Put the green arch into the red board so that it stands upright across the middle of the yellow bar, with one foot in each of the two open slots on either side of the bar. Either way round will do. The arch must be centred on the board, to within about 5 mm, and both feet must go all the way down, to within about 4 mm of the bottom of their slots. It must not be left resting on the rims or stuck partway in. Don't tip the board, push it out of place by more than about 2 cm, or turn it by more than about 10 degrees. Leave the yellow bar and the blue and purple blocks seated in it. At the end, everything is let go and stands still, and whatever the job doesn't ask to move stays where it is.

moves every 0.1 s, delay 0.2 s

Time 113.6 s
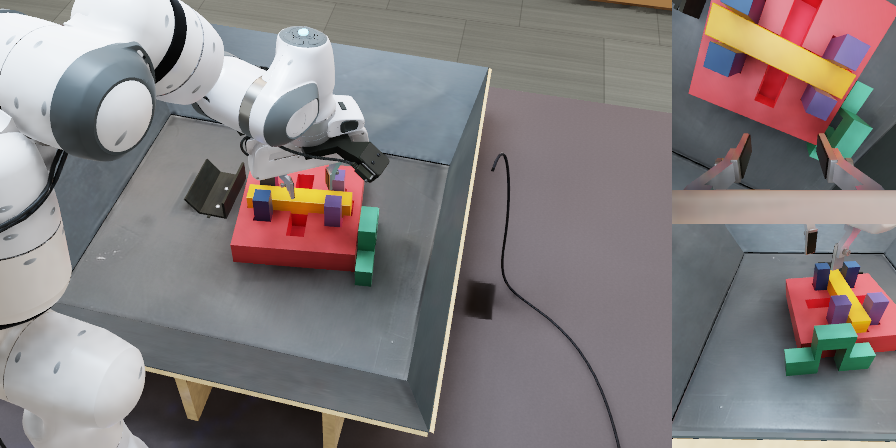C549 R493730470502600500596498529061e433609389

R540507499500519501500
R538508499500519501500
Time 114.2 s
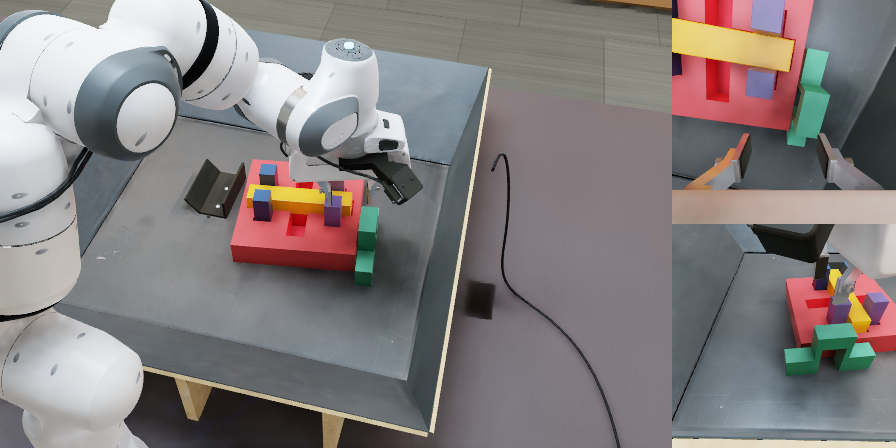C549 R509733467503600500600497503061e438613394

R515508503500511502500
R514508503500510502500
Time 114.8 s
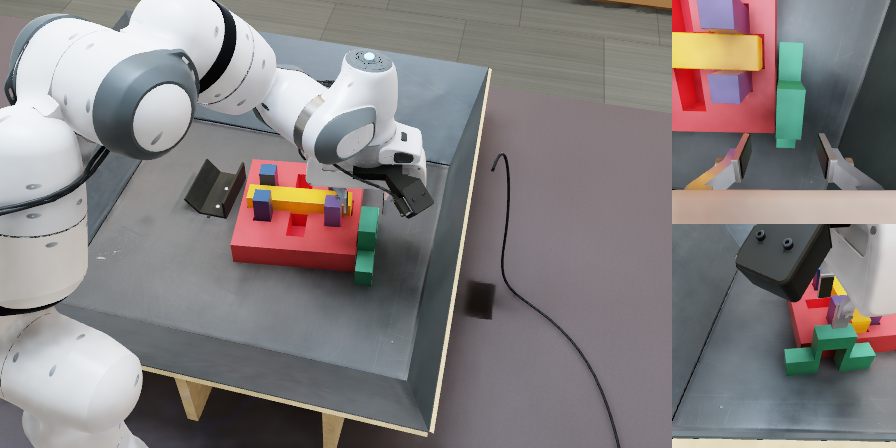C549 R514737466502600499600498493061e441616397

R506508505501503501500
R506506505501503501500
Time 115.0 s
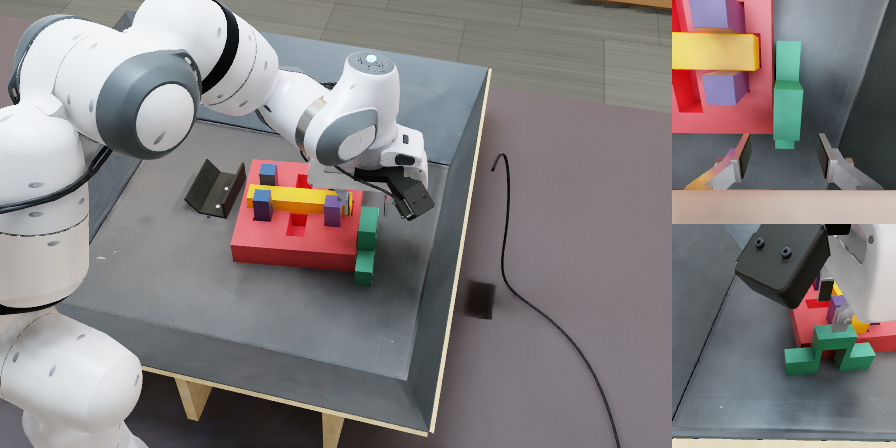C549 R515738466502600498600498492061e442616398

R506504506502503500500
R506501506502502500500
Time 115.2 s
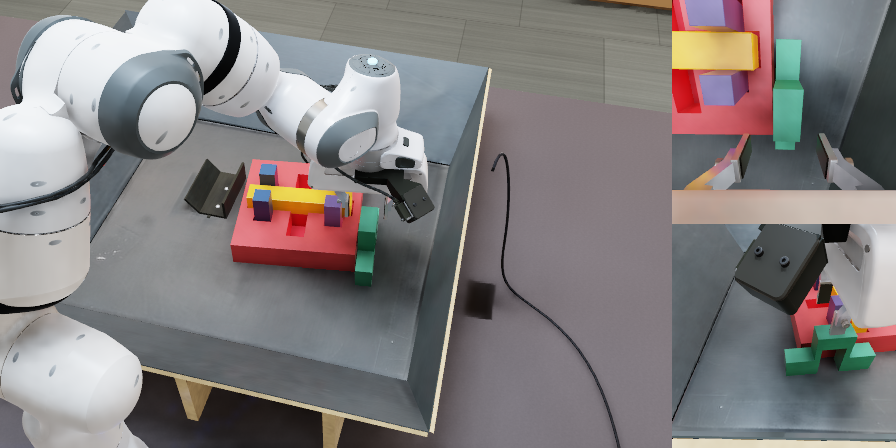C549 R515739465501600498600499491061e442617399

R505499506
R505499506
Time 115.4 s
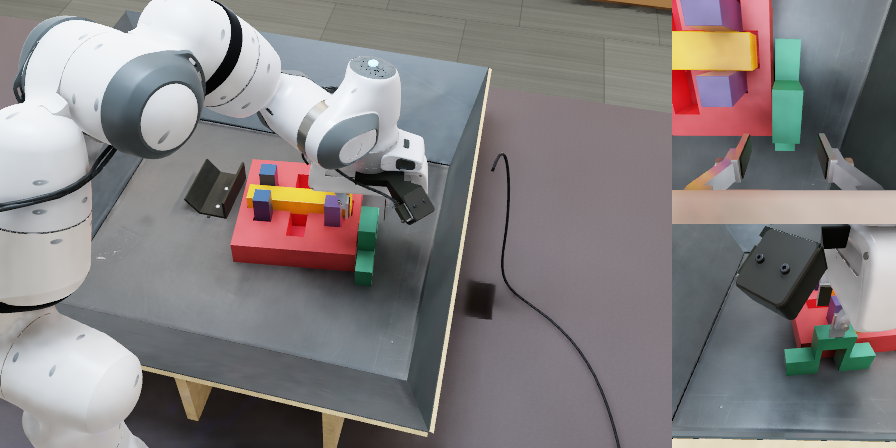C549 R515740465501600498600499491061e442617399

R505499505
R504499504
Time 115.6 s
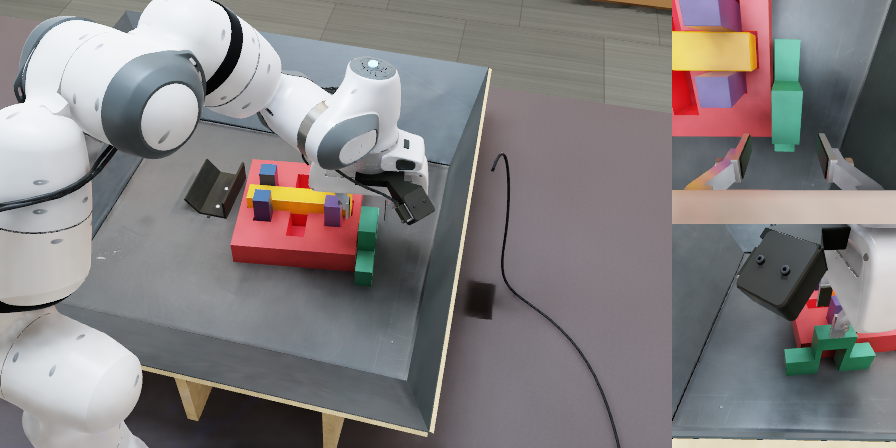C549 R515740466501600498600499491061e442617399

R503500503
R502501502
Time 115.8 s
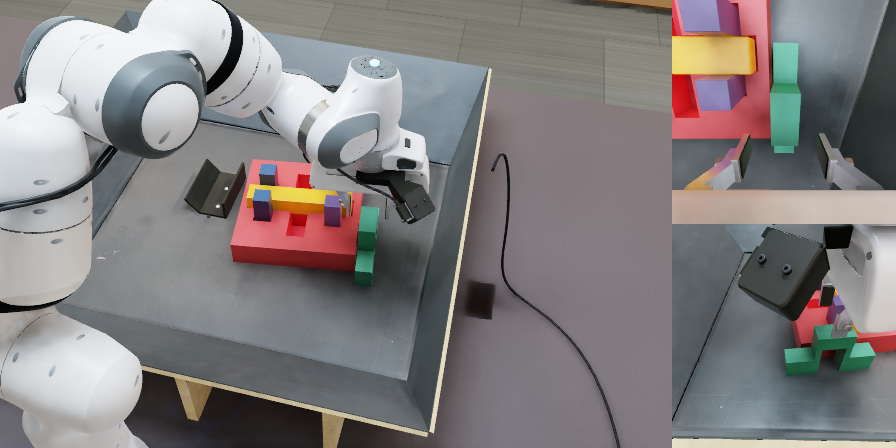C549 R516740466501600499599499490061e442617400

hold
hold
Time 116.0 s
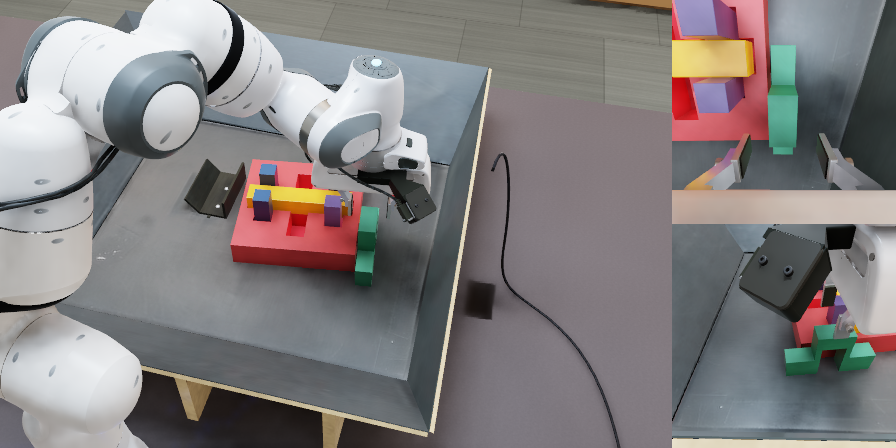C549 R516740467501600500599499489061e443618400

hold
hold
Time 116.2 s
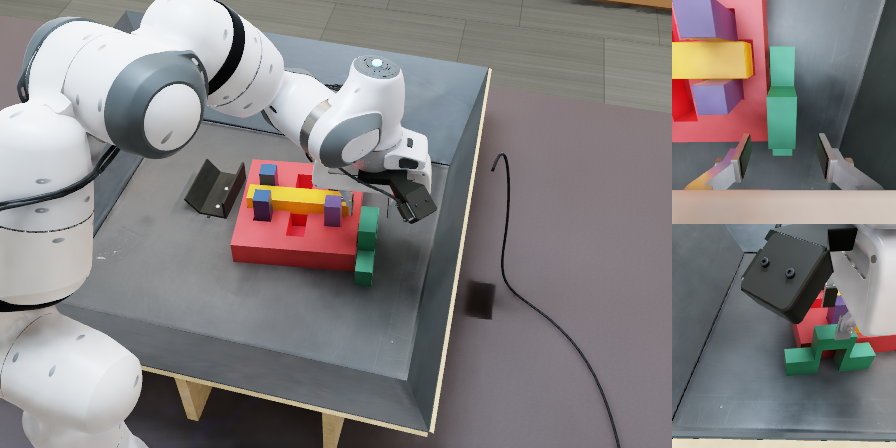C549 R516740467501600500599499489061e443618400

hold
R499503500
R499507501
R499516502
R499522503
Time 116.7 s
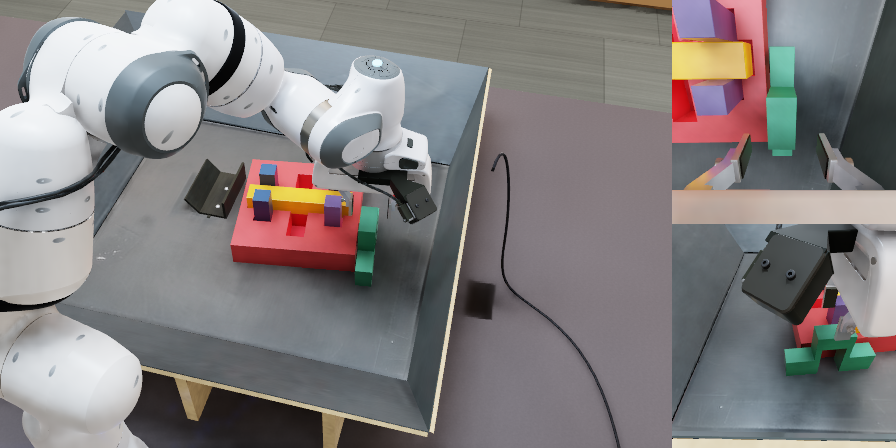C549 R516740467501600500599499489061e443618400

R498521503
R499520503
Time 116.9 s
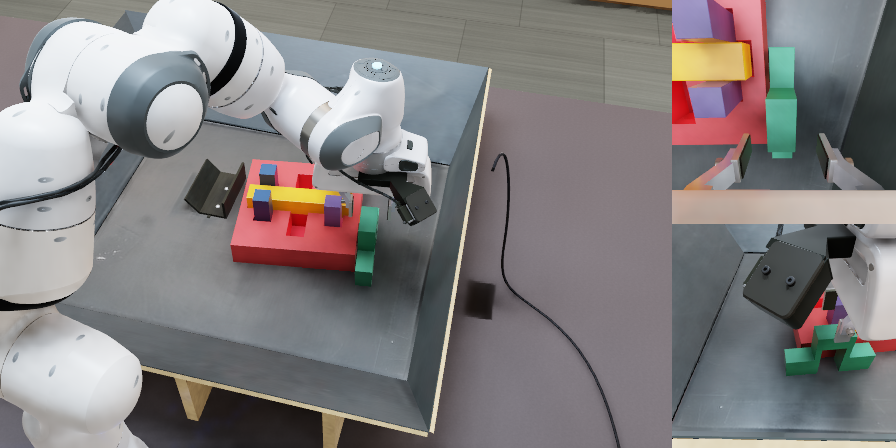C549 R516742467501600500599499489061e443619401

R500516503
R500513503
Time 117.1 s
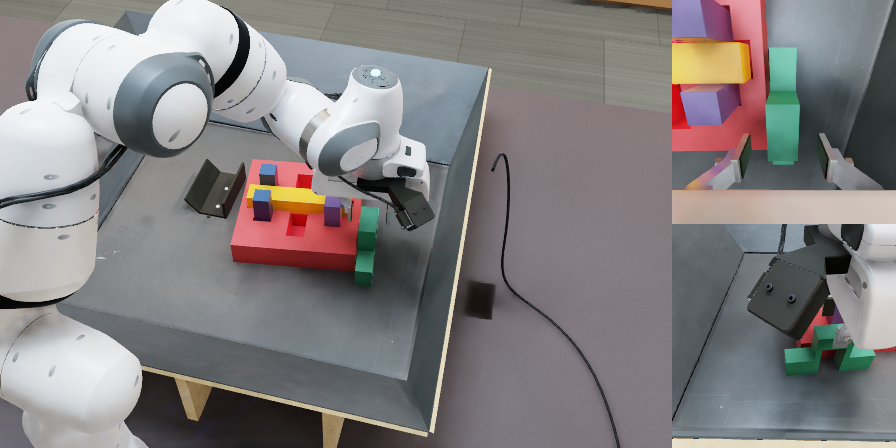C549 R516746467501600499599499489061e444621403

R500509502
R500507502
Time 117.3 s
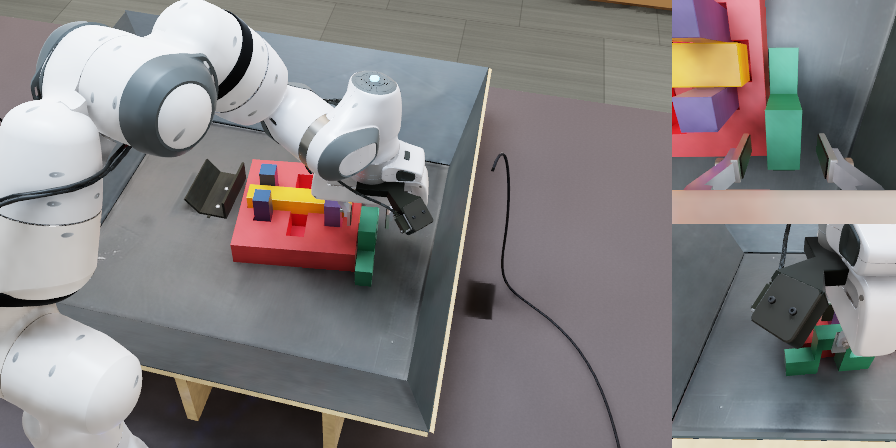C549 R516749468501600499599499489061e445622404

R500507502
R500505502
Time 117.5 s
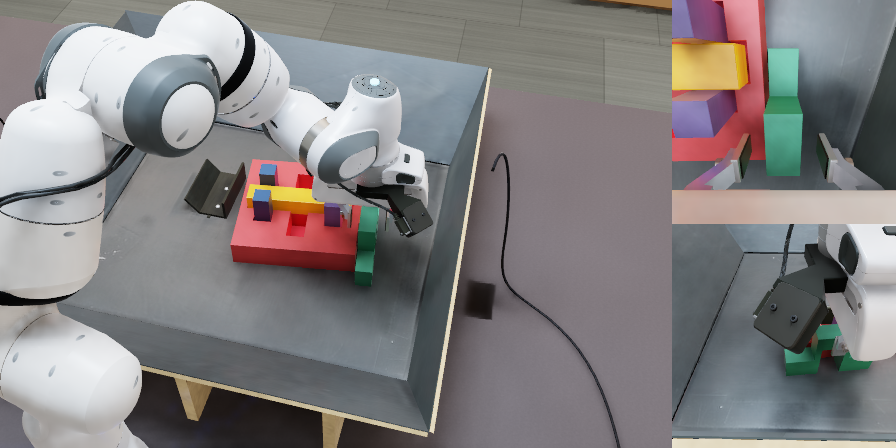C549 R516750468501600499599498489061e445622405

R499503502
R499502502500499500489
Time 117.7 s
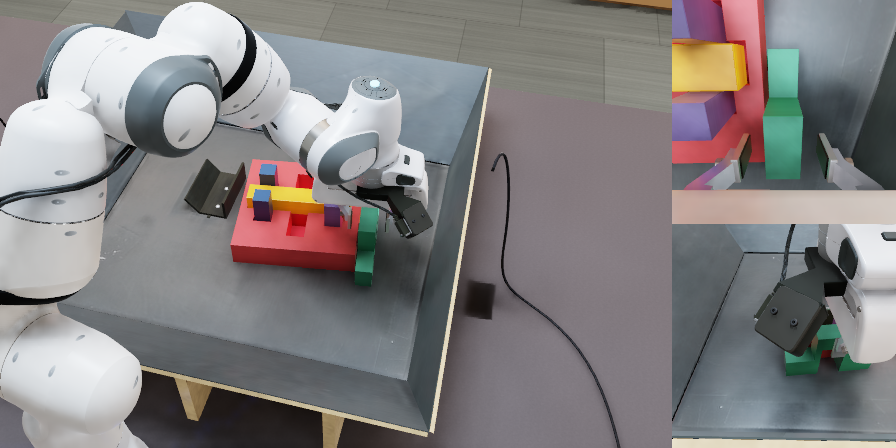C549 R516751468501600499599499489061e445623405

R499501501500499500489
R499500501500499500495
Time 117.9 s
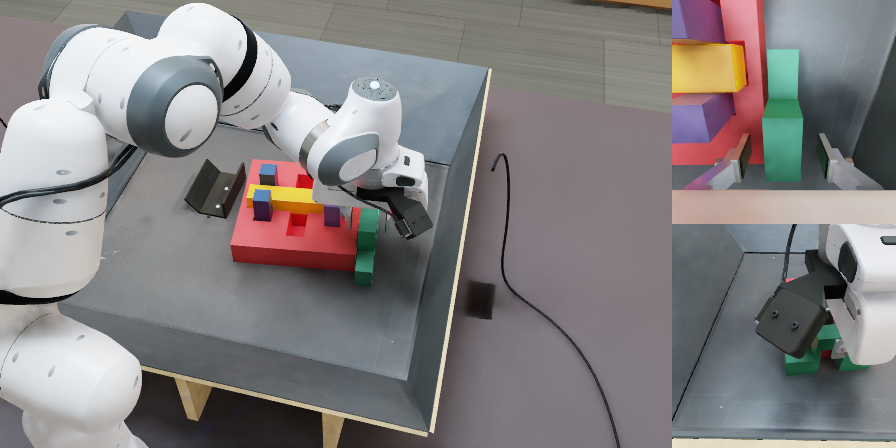C549 R516751468501600499599499489056e445623406

hold
hold
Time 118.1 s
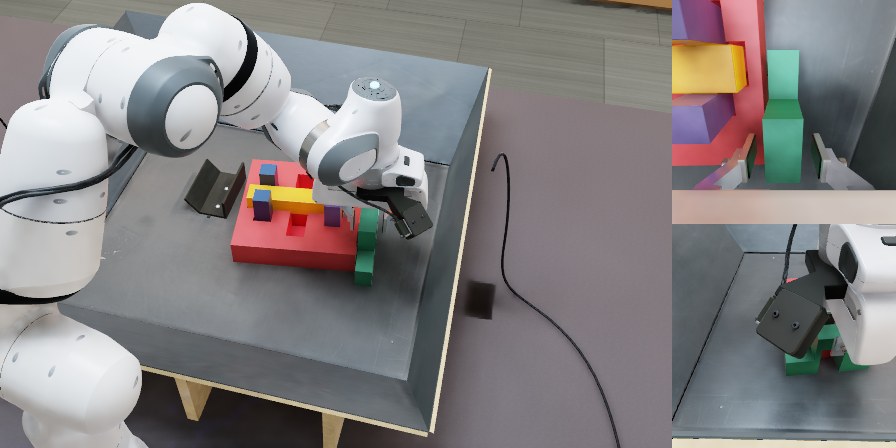C549 R516751468501600499599499489051e445623406

hold
R500500500500500500460
R501500500500500500460
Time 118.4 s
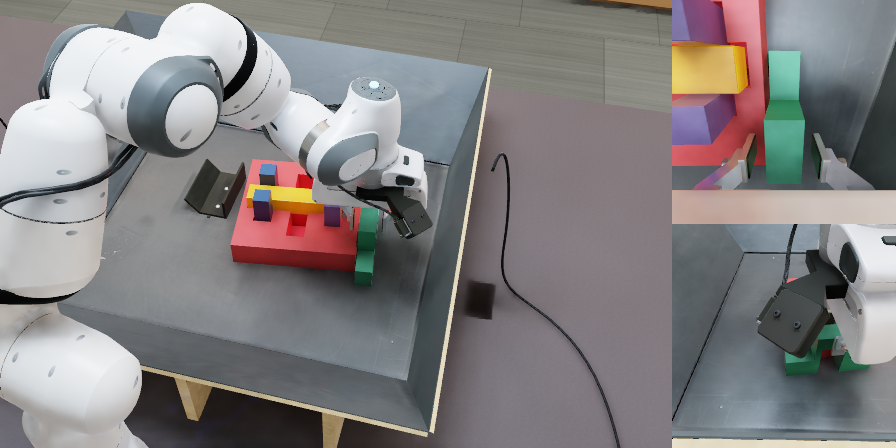C549 R516751468501600499599499489051e445623406

R501500499500500500465
R500500499500500500471
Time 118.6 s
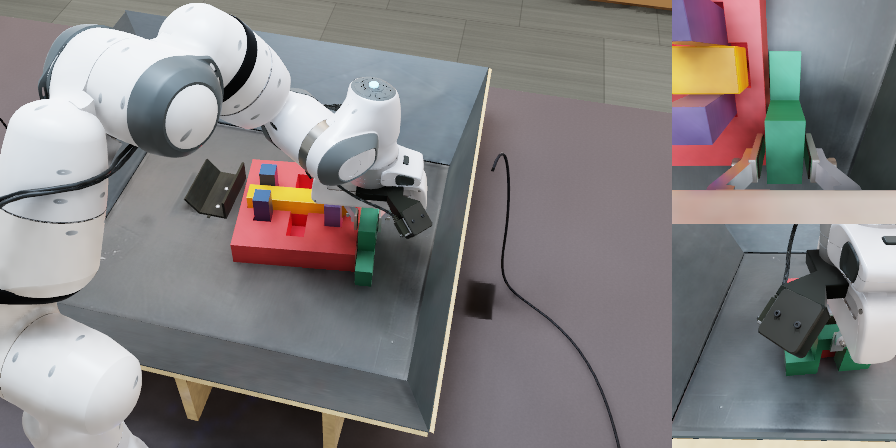C549 R516751469501600499599499490033e445623406

R500500499500500500470
R500500499500500500470
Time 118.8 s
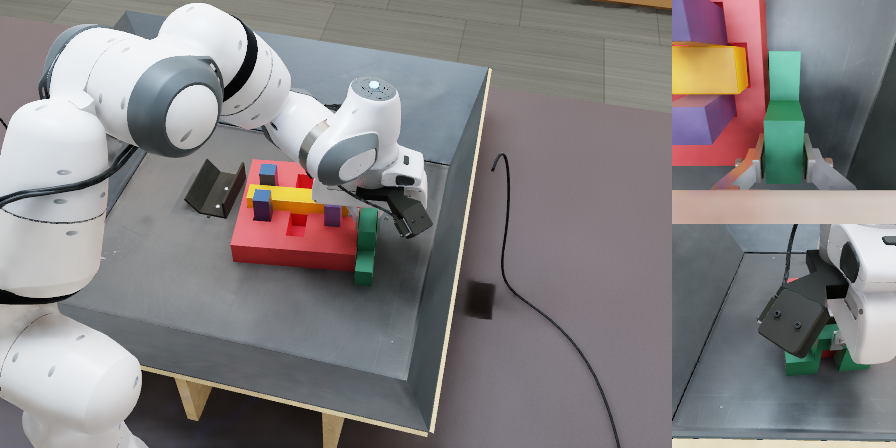C549 R516751469501600499599499490031e445623406

R500503499
R500506499
R500507499
R500507499
R500507499
R500507499
R500507499
R500507499
R500507499
R500507499
R500507499
R501498499
R501490499
R502470499
R503450499
R500431499499500499490
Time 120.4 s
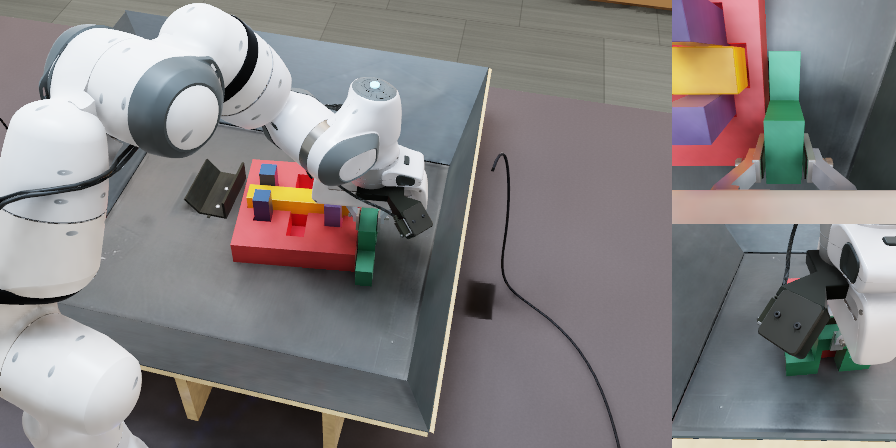C549 R516751469501600500599499489031e446623405

R495417497498499498490
R480417502498500496490
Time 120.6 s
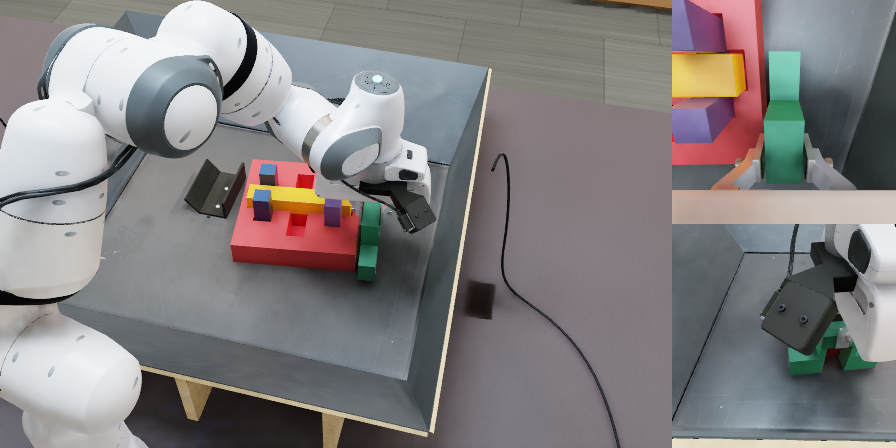C549 R518744470502600501599498490031e445621403

R467422507498501496490
R455443512497501496490
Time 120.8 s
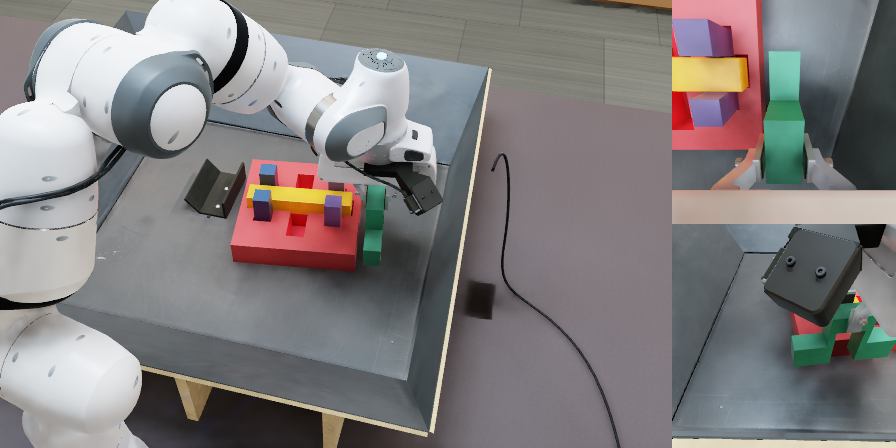C549 R519733471503600501600497491031e442617399

R450463512497501496490
R451478510497502496490
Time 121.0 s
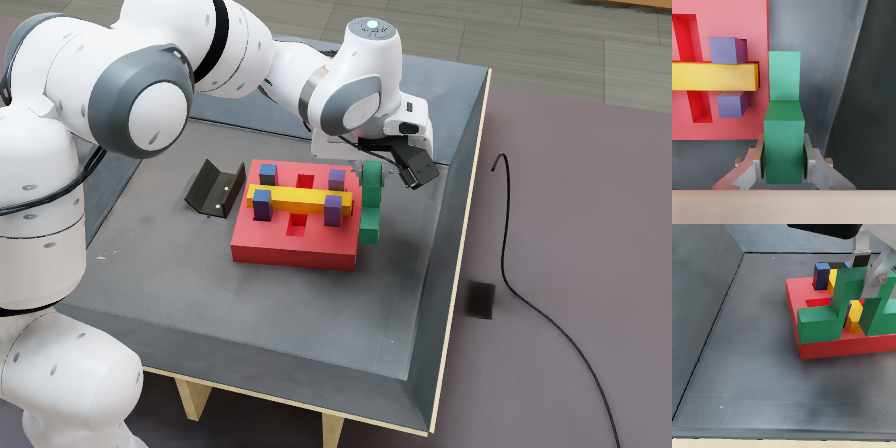C549 R515724474505600502600495491031e439614396

R452489508497502496490
R452493507497502496490
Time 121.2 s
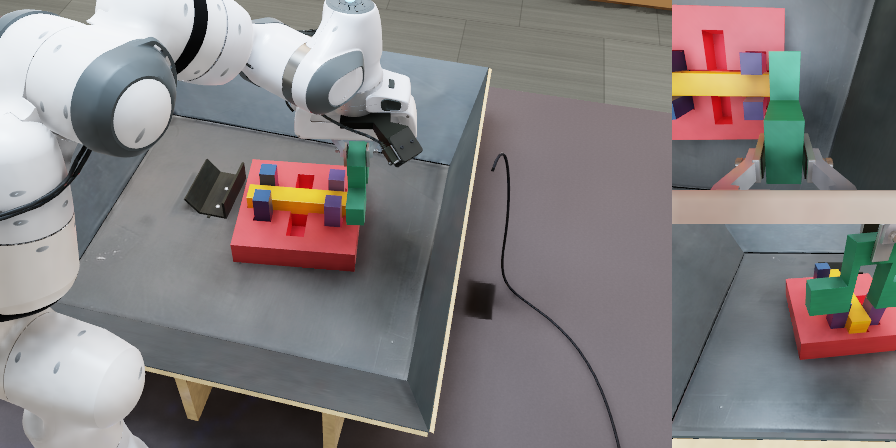C549 R507718480507600502599493492031e435612394

R453493508497502496490
R454496509498502495490
